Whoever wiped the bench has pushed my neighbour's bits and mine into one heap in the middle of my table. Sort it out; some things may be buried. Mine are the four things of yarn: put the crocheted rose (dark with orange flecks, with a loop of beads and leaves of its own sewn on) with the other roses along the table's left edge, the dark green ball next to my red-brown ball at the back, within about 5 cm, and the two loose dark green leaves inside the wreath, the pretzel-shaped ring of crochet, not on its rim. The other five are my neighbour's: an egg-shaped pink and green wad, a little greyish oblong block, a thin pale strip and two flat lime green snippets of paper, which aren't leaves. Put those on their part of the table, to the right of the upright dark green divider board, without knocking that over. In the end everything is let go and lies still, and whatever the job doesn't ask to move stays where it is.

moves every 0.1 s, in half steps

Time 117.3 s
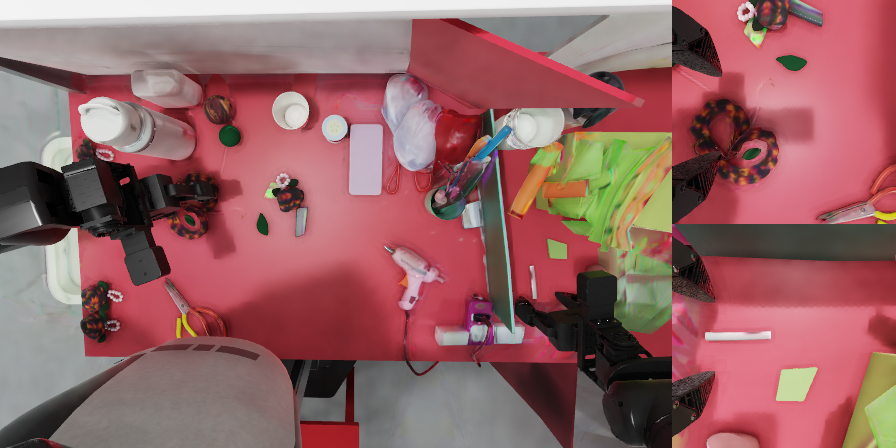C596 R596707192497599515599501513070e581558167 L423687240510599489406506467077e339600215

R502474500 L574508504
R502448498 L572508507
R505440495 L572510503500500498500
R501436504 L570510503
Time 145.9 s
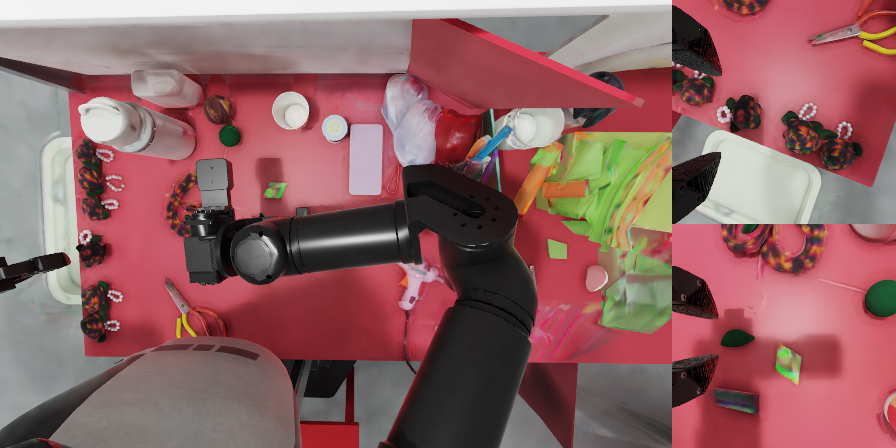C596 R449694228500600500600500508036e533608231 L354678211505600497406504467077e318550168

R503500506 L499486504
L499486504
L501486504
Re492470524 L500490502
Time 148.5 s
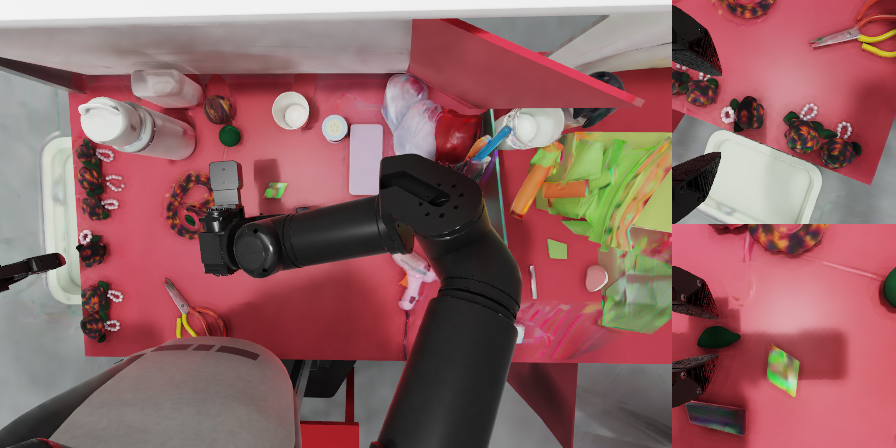C596 R449708228500600501600500508036e527606234 L354675211505600497406504467077e318548166

R502512500
R502510500
R500504500498500500463
R502502500498500500463
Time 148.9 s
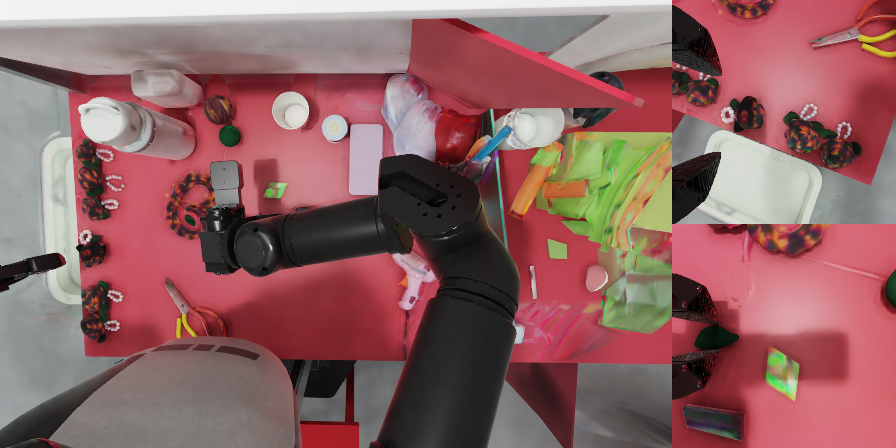C596 R448709228499600500600501508025e527607234 L354675211505600497406504467077e318548166

R504504499500500498473
R504500499500500500476
R504500499500500500476
R504500499500500500476
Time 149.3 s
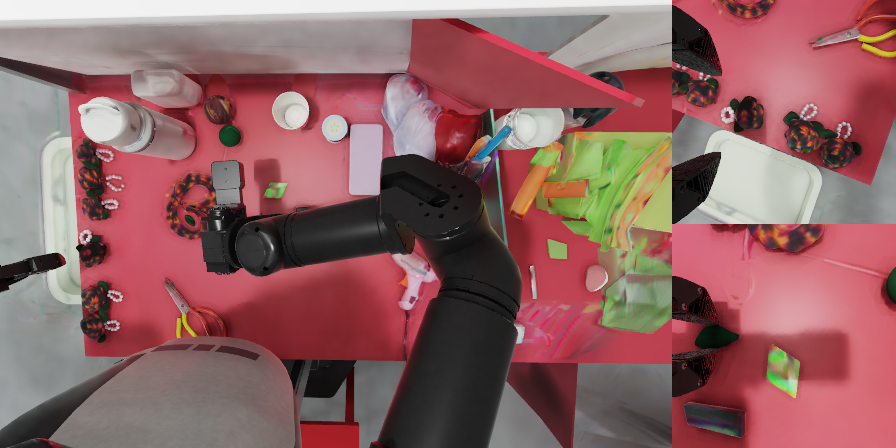C596 R449709227499600500600501508024e528606234 L354675211505600497406504467077e318548166

hold
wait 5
R500482500
R500464500
R475432509
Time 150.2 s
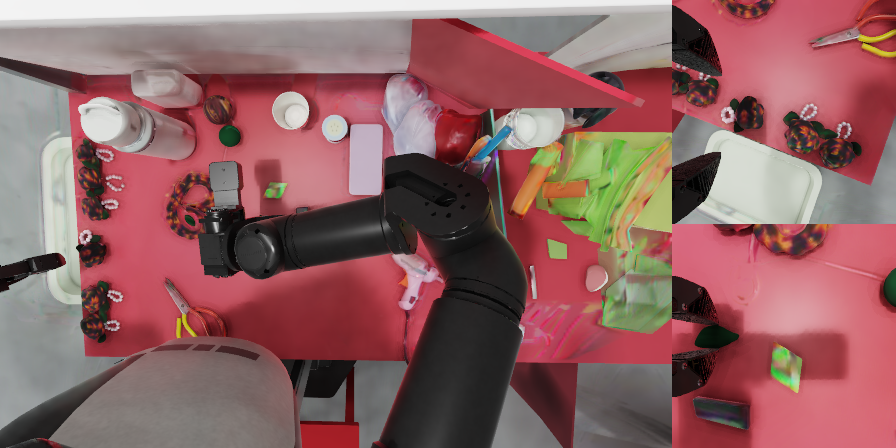C596 R449704227500600499600500508024e528605235 L354675211505600497406504467077e318548166

R456410514
R424408520
R415420522
R444454515
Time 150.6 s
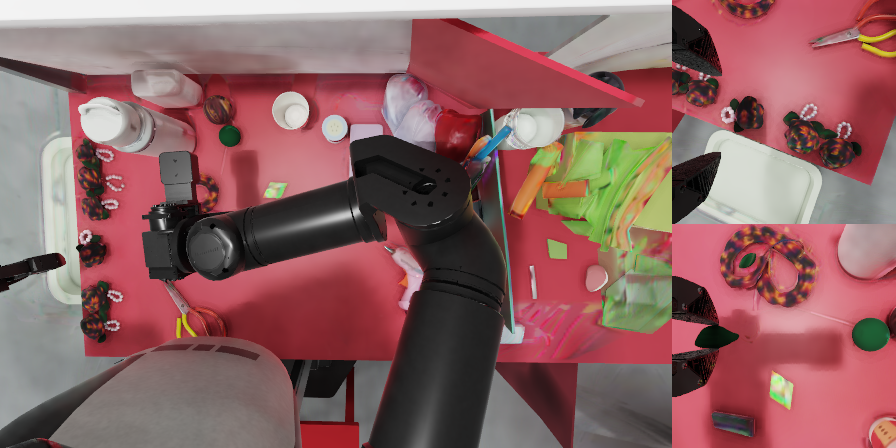C596 R436688230500600500600501508024e521601240 L354675211505600497406504467077e318548166

R479484510
Re495492505
hold
hold
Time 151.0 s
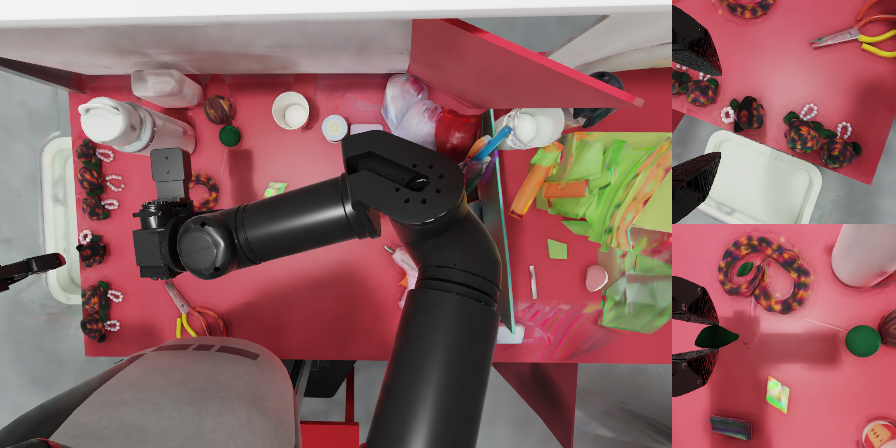C596 R435687231499600500600501508024e519600241 L354675211505600497406504467077e318548166

hold
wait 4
R495502505502484502490
R488504510505468505490
R489506516507464505490
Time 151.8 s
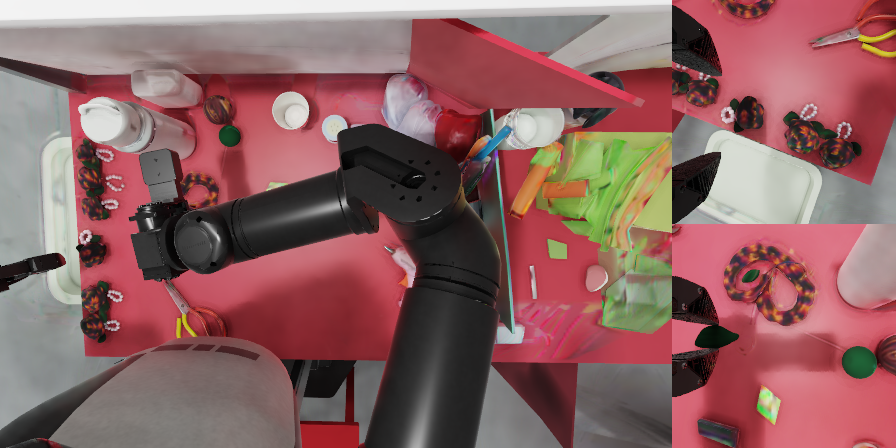C596 R434687231497600501598503519024e518598242 L354675211505600497406504467077e318548166

R489506518507464505490
R489506516507464507490
R489506518507464507490
R491508516507464505490
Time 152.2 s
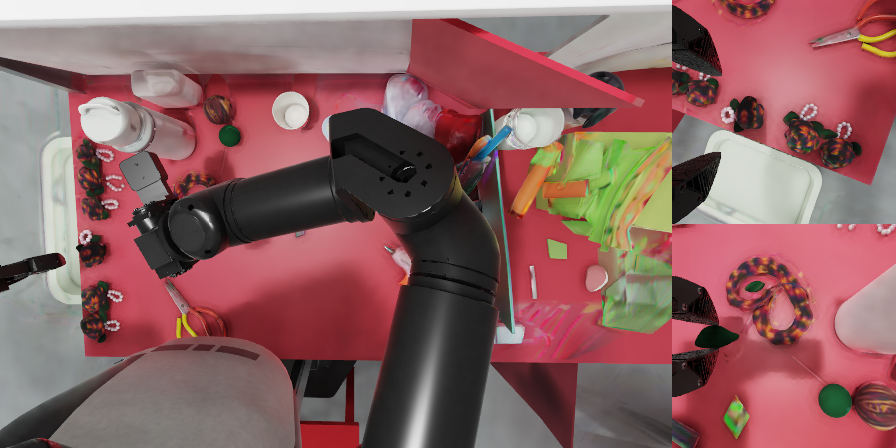C596 R431688233491600504589506545024e516593244 L354675211505600497406504467077e318548166

R489506518507464505490
R491506516507462505490e491494504
R489506518507462505490e494500501
R484506513505466507490
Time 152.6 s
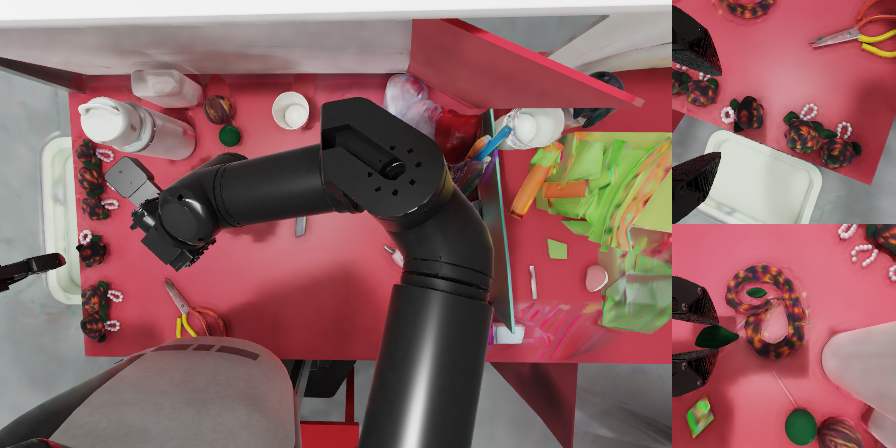C596 R428690236485599505571507570024e513591246 L354675211505600497406504467078e318548166

R485506515505464507490
R489506516507464507490
R491506518509464504490e490498502
R490506512507462505490e492504500
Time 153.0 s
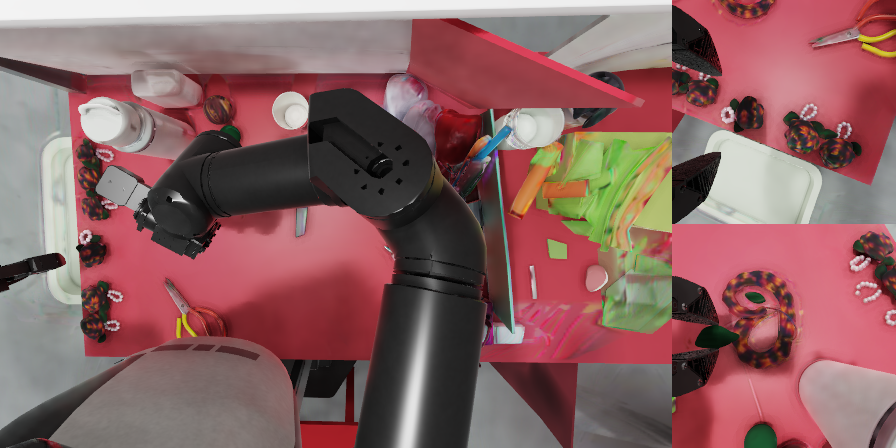C596 R425691239479598505548506587024e510588247 L354675211505600497406504467078e318548166

R484504511505464507490
R486504513505464507490
R488506514507464505490
R491508516507464505490e494502499
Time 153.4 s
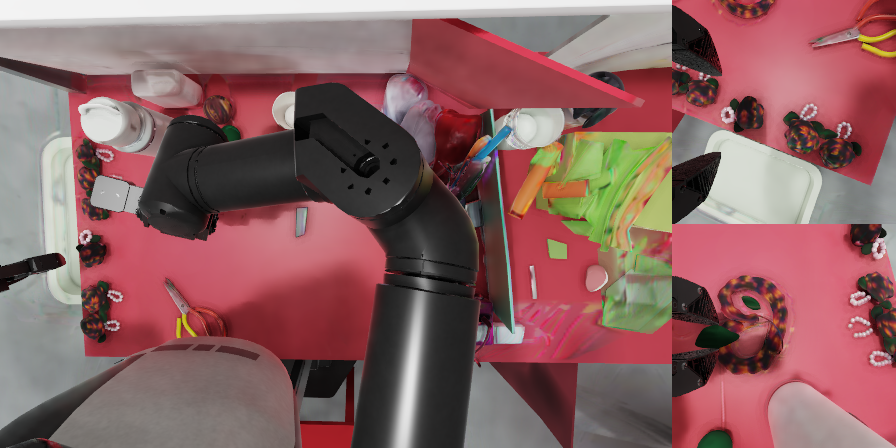C596 R422692241473596503527505596024e508587248 L354675211505600497406504467078e318548166

R490506514507464505490e498506498
R488506510505466507490
R489508506505464507490
R493510507507462505490
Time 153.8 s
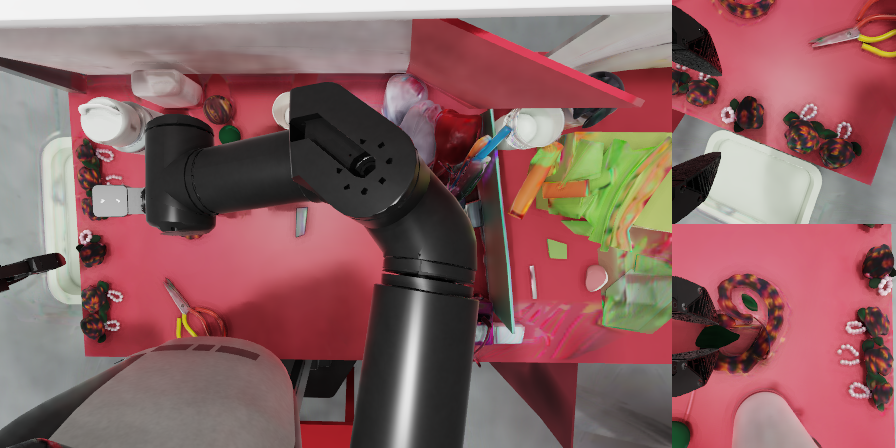C596 R419693243467594498496501600024e507586248 L354675211505600497406504467078e318548166

R495512507507462505490e500500500
R487534505504478501490e492532489
R478558500
R473564497
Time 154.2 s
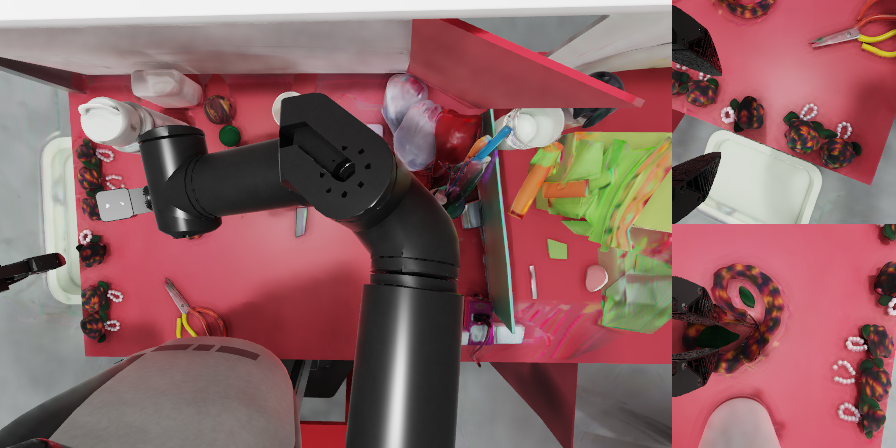C596 R415701244466594496483498599024e504591246 L354675211505600497406504467078e318548166

R484550499
R493536497e495540483
R497518496500498500514e506530487
R499506494498500500509
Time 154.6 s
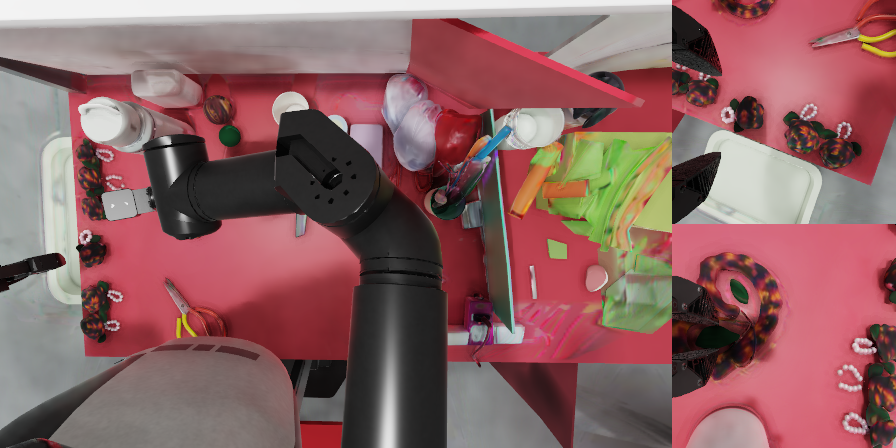C596 R413707244466594496482498598027e502597244 L354675211505600497406504467078e318548166

R502500500500500500507
hold
hold
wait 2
R518466501498506500500
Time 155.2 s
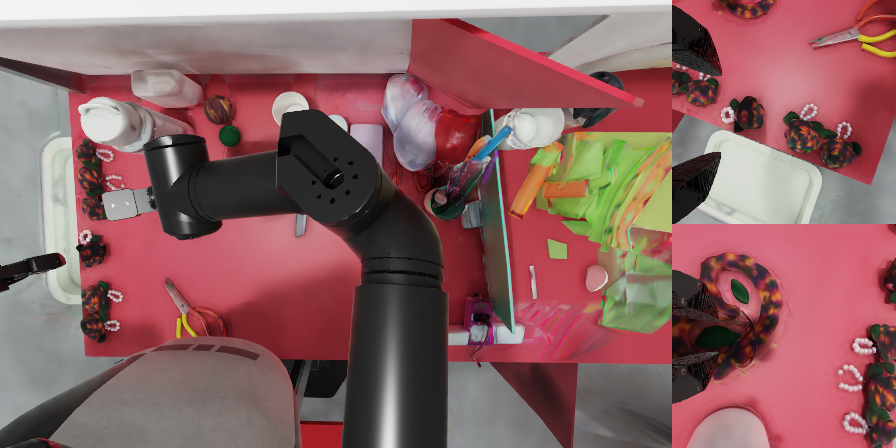C596 R414706244466594496483498599031e503597244 L354675211505600497406504467078e318548166

R536432499498512498500
R535438502498524498500
R528460495495532497500e542530484
R532478484493536495500e538550473
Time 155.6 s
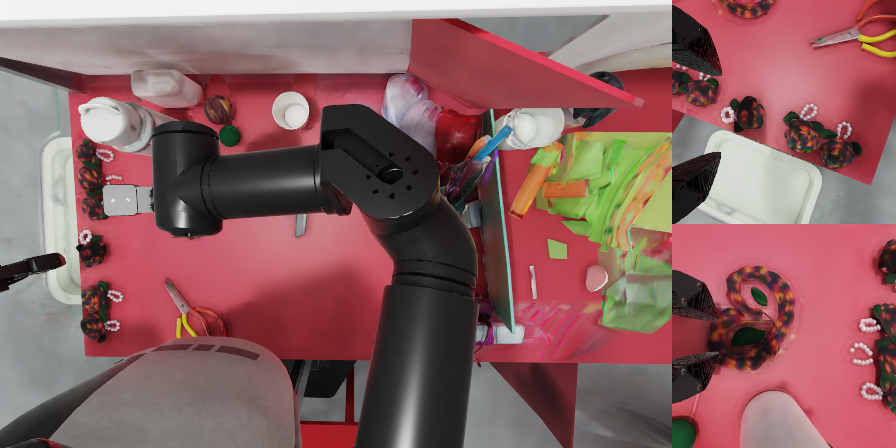C596 R422697244469595500498499600031e511596244 L354675211505600497406504467078e318548166

R525478481491538498500
R529480482491538498500
R532482488491538498500
R534488485491536496500
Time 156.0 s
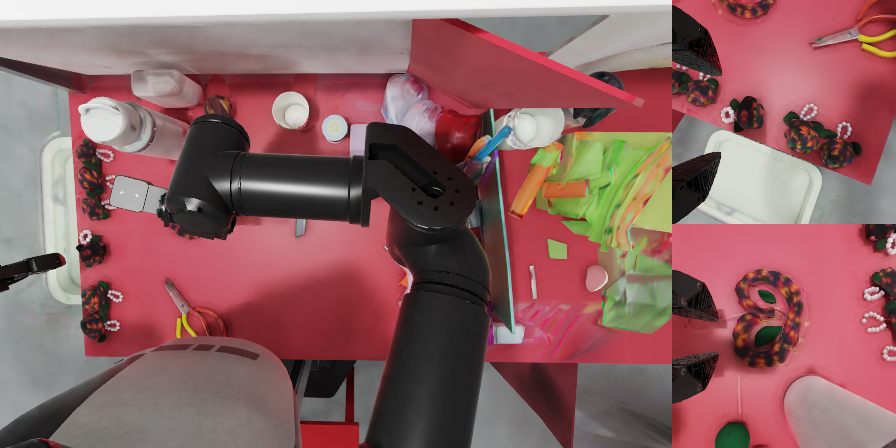C596 R428693241472596503526504597031e518604238 L354675211505600497406504467078e318548166

R536492487493536495500
R536496485493538495500
R538498487493538495500
R538500487493538495500
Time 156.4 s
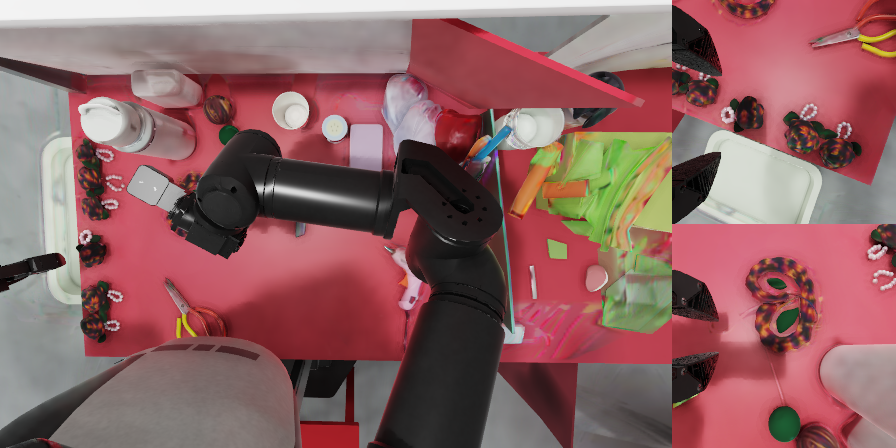C596 R436691239478597506551506586031e525609233 L354675211505600497406504467078e318548166

R540502486493538495500e540528462
R542504484491536496500e539528458
R539504482491538496500
R540504486493538495500
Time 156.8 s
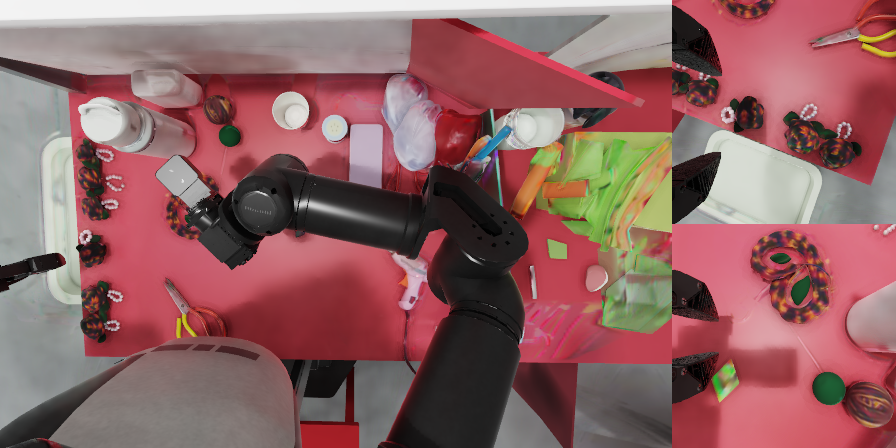C596 R446692237485599507575507565031e534614225 L354675211505600497406504467078e318548166

R539504482493536495500
R540504486493538495500
R540502484493538495500
R542502484493536495500e536494477
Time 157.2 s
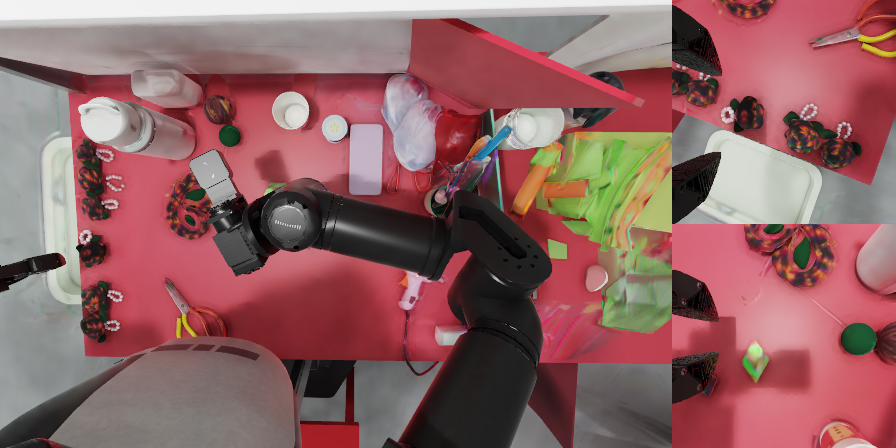C596 R454692235490599506591506542031e541616218 L354675211505600497406504467078e318548166

R540502484493536495500e535490481
R542504486493536493500
R540504484493536495500
R524502487495522497500
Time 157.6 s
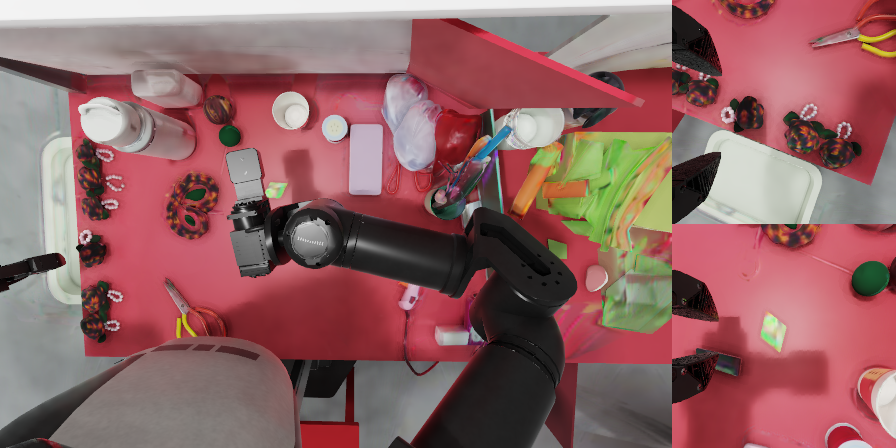C596 R462693233495600504598504520031e547615213 L354675211505600497406504467078e318548166

R521502490495518497500e518488497
R521502494496520499500e518484501
R525502493497518496500
R517500493497514496500
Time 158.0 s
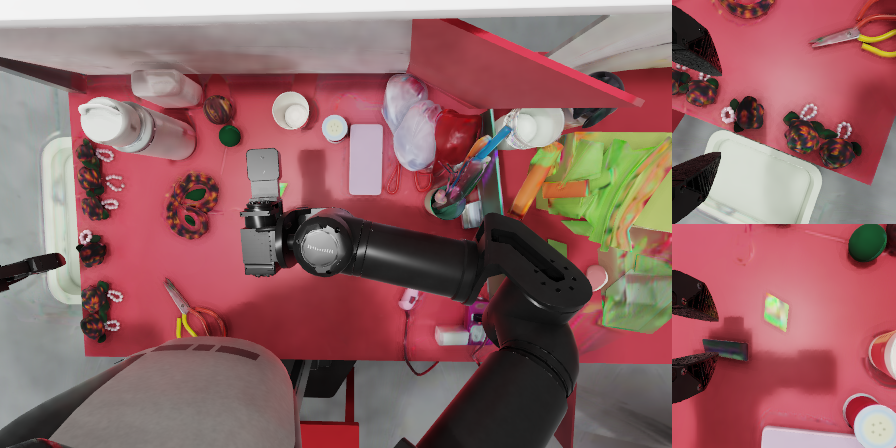C596 R467693232498600502600502505031e550613212 L354675211505600497406504467078e318548166

R511500492498512498500
R511500496498512498500e510484508
R511502496498510498500e510480512
R512500498500508498500
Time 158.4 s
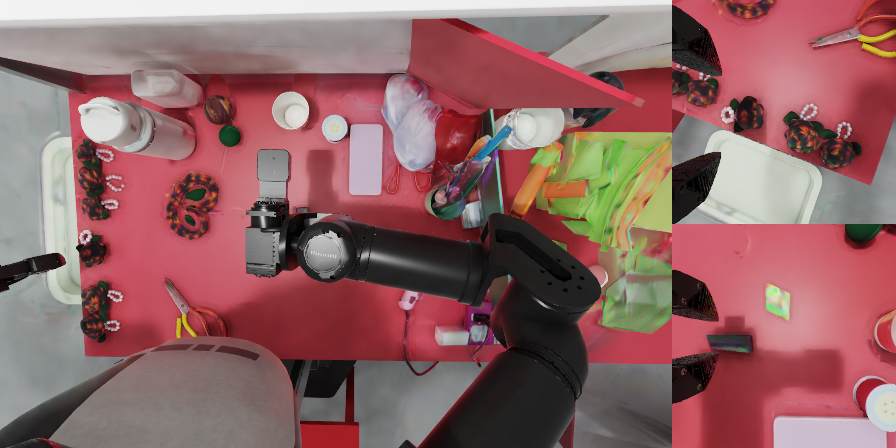C596 R469693231499600501600501497031e552611213 L354675211505600497406504467078e318548166

R509502496498510498500
R509502494498510498500
R507500497e506486509
Re505484513
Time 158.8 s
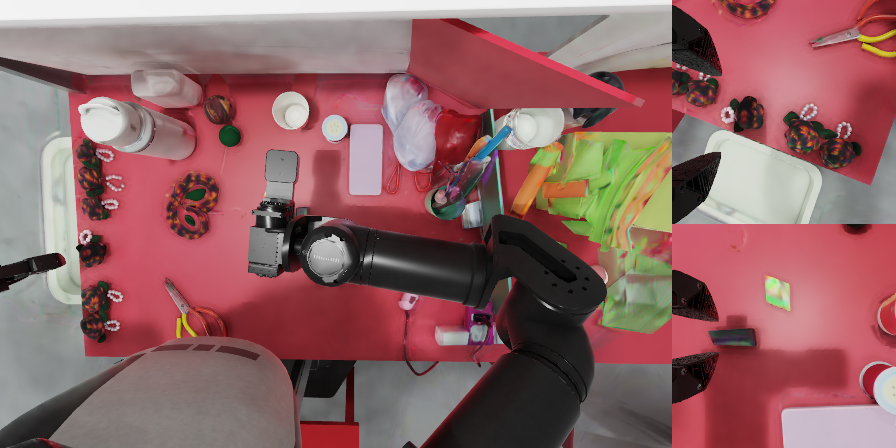C596 R470693230500600500600500492031e553610213 L354675211505600497406504467078e318548166

hold
hold
hold
hold
R500530500
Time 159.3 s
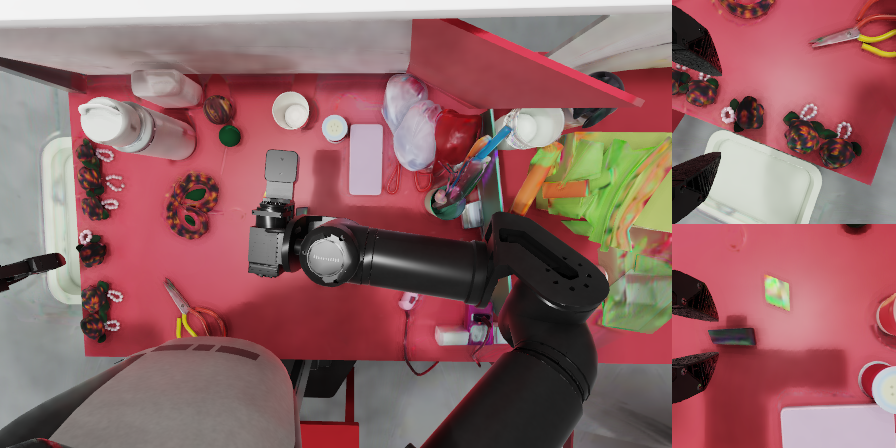C596 R470693230500600500600500492031e553609213 L354675211505600497406504467078e318548166

R500560500
R503568495
R501552494
R501540496
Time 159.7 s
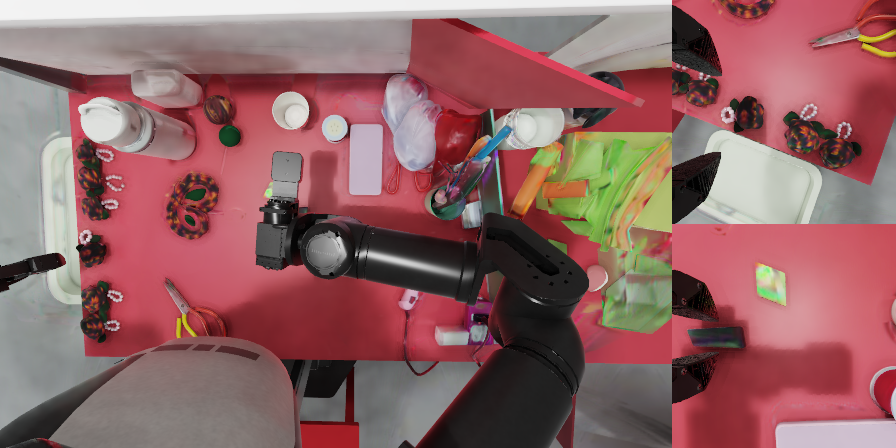C596 R470704231500600500600500492031e551612213 L354675211505600497406504467078e318548166

R501526496
R501518496
R498508498500498500468
R500504498500498500468e500494508
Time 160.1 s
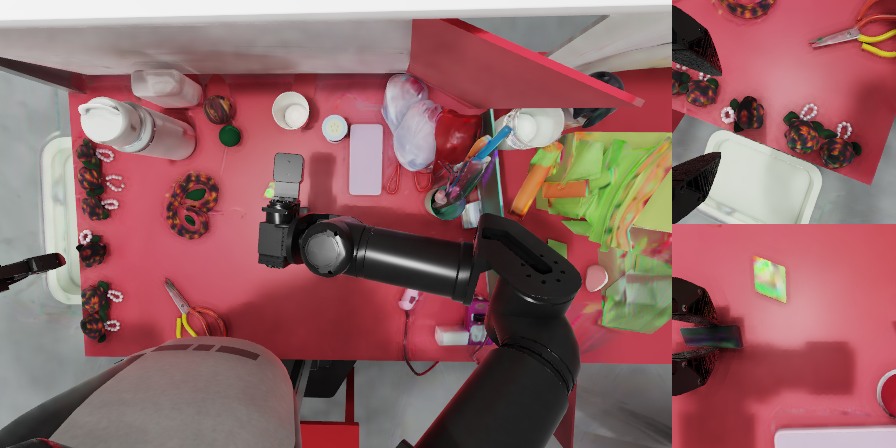C596 R470708230500600500600500492022e550613213 L354675211505600497406504467078e318548166

R500502500500500500477e500494508
R500502500500500500478
R500502500500500500478
R500502498500500500478
R500486500
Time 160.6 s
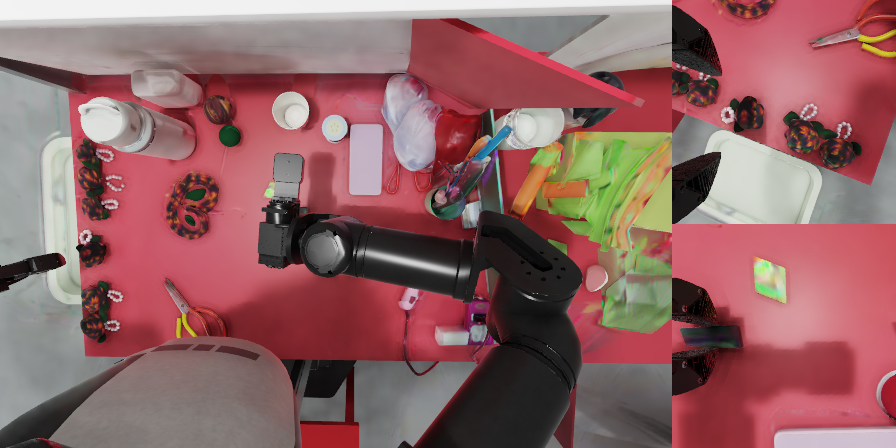C596 R470708230500600500600500492022e551612213 L354675211505600497406504467078e318548166

R500470500
R516438497
R533414494
R559416487
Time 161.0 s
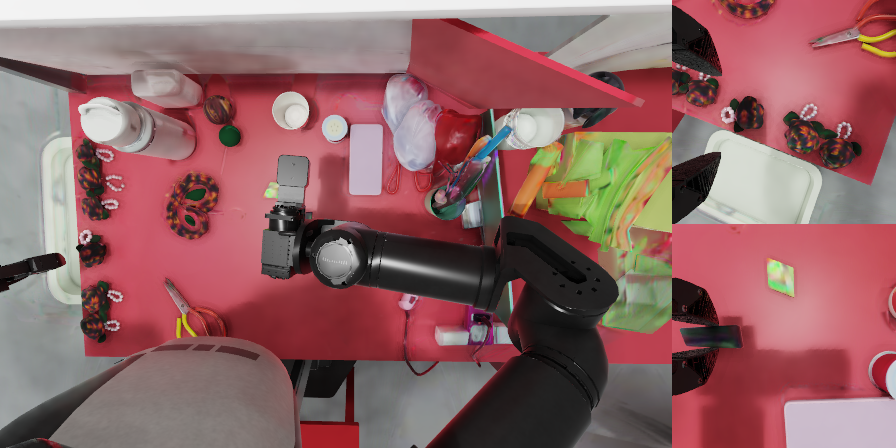C596 R476696228500600500600500492022e557606211 L354675211505600497406504467078e318548166

R574426480
R583434476
R579436477
R547462489
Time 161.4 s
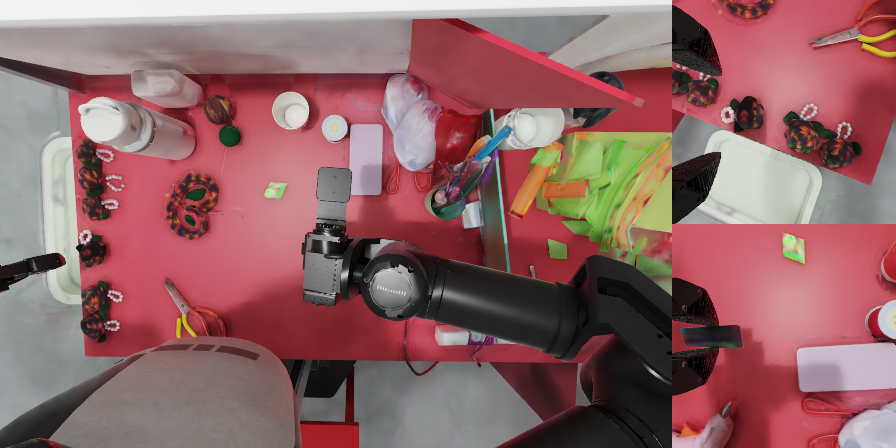C596 R491684223500600500600500492022e570593203 L354675211505600497406504467078e318548166

R514486499
R496496501
R498496502
hold
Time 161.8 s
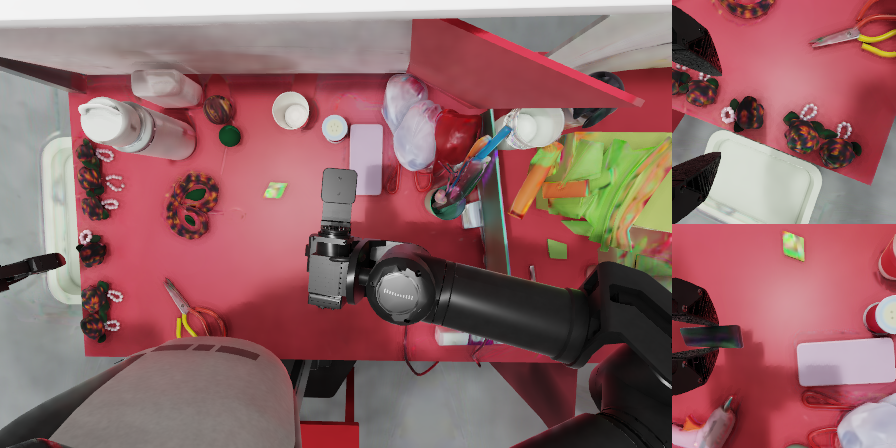C596 R492683223500600500600500492022e571592201 L354675211505600497406504467078e318548166

hold
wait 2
R537474489502498500490
R575448478504494501490
R593442476506496499490
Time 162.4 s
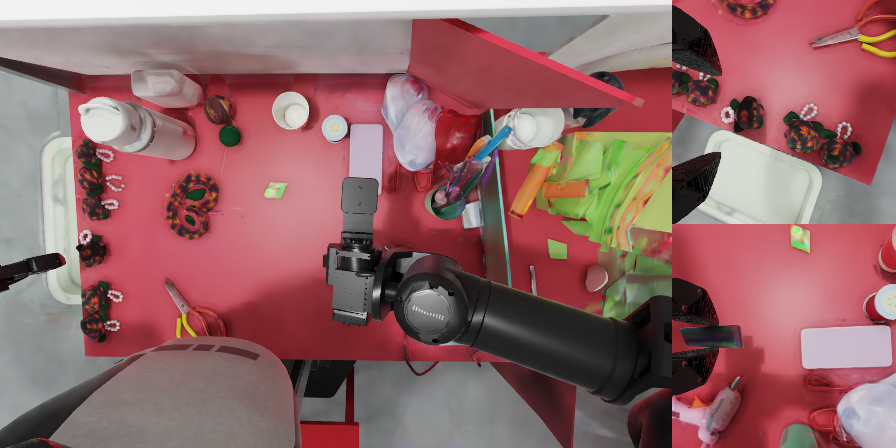C596 R501676220499600502600501495022e577581193 L354675211505600497406504467078e318548166

R589444477508496499490
R578458479506496499490
R574470484506498497490
R566478485506498499490
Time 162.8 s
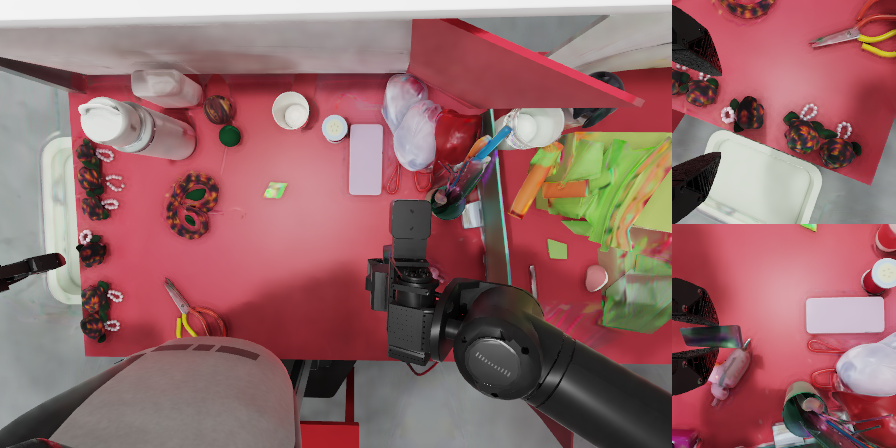C596 R516668216499600505600501498022e581562176 L354675211505600497406504467078e318548166

R566484484504498499490
R572488482504498497490
R570492485504498497490e482428448
R572494482504498499490e479430453
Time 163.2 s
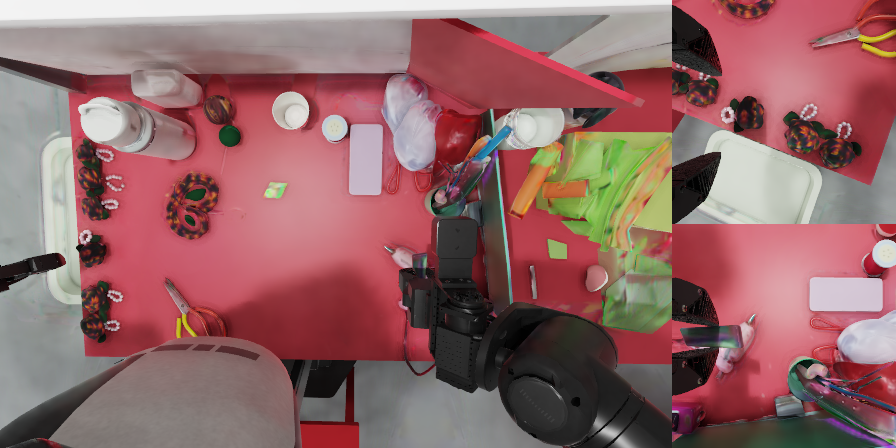C596 R529666212498600509600502501022e579549163 L354675211505600497406504467078e318548166

R575496476504496497490
R573498478
R569498477502498498490
R573496478504498499490
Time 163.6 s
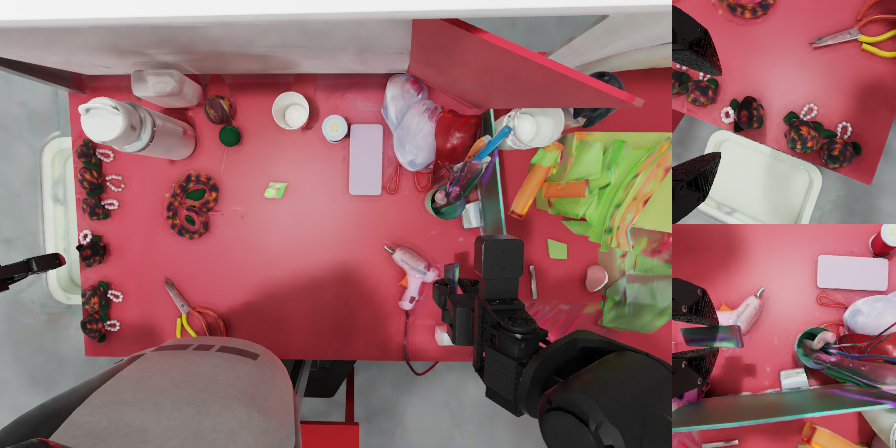C596 R542665208498599511600502504022e574539154 L354675211505600497406504467078e318548166

R571496478504498499490
R571498478e473462475
R573498478502498498490e476464480
R573498476502498498490
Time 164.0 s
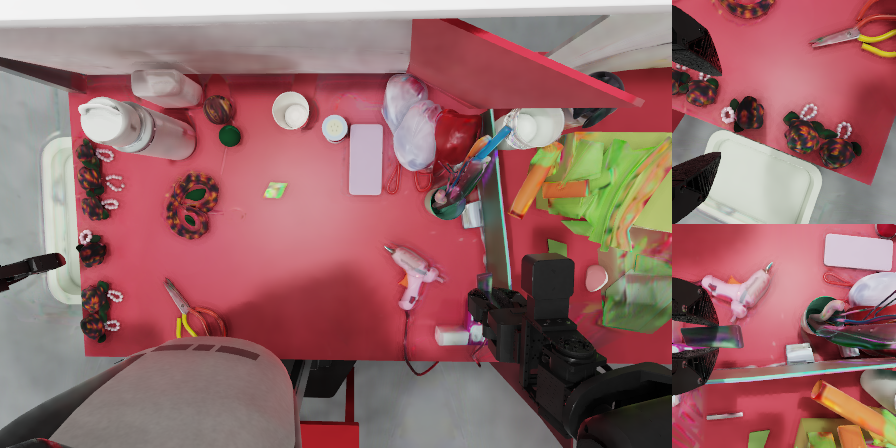C596 R556664205498599513600501507022e568532148 L354675211505600497406504467078e318548166

R571498478504498499490
R574500480
R574500482504500497490
R572500484504498497490
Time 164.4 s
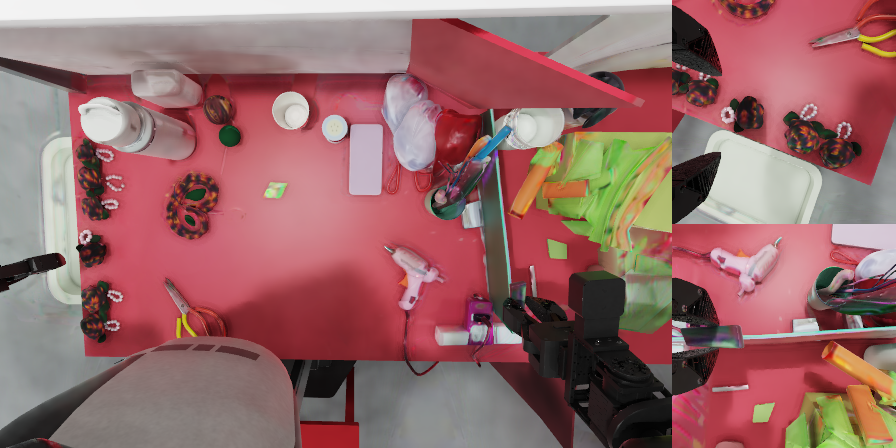C596 R570664201497599516600501509022e565529144 L354675211505600497406504467078e318548166

R572502484504498499490e494490503
R573504486e499492506
R571516478500498498490
R568526485502496500490
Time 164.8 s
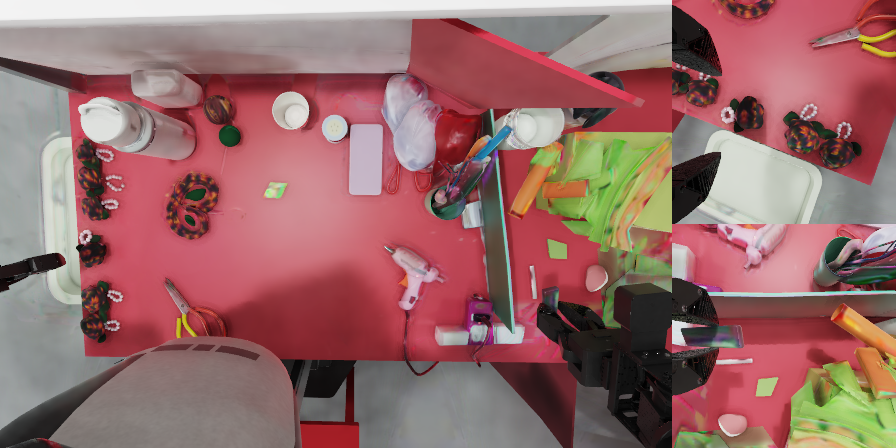C596 R584665199497598518599501512022e566530145 L354675211505600497406504467078e318548166

R563528486
R559538489
R552550494502500500490
R546554493
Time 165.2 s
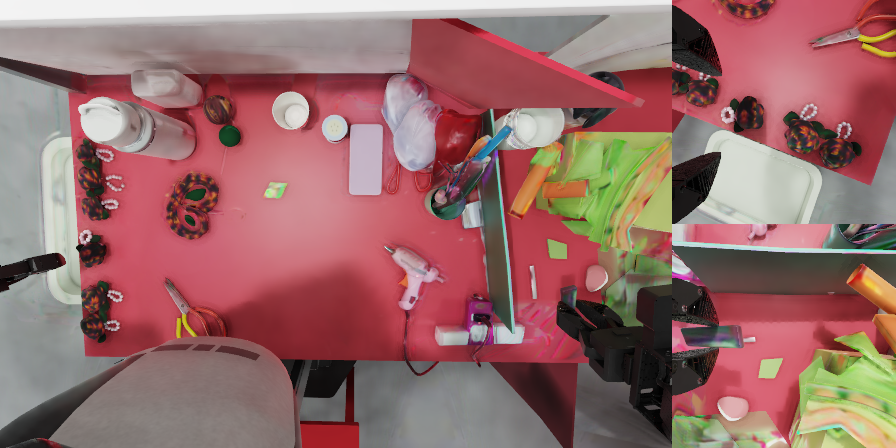C596 R594672198497598520599501513022e570535147 L354675211505600497406504467078e318548166

R543556492
R544560494
R540558495
R540558495
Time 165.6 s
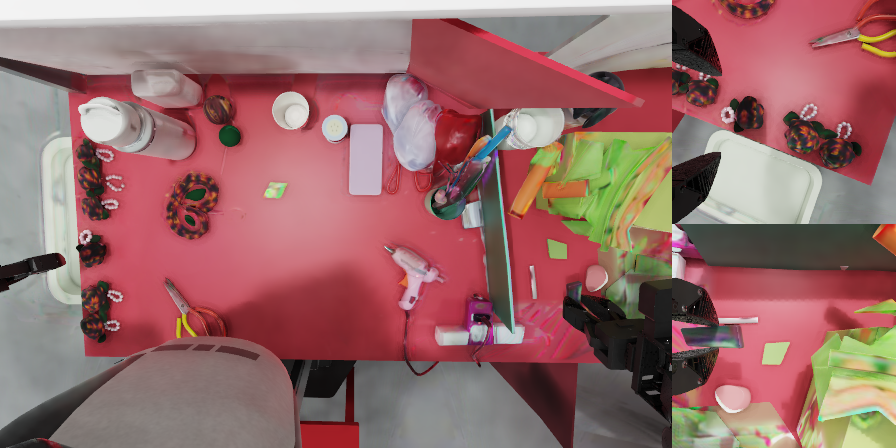C596 R603685197497598520599501512022e576546153 L354675211505600497406504467078e318548166

R538562497500498500490e525548544
R536560495e521546545
R523566494
R510572500
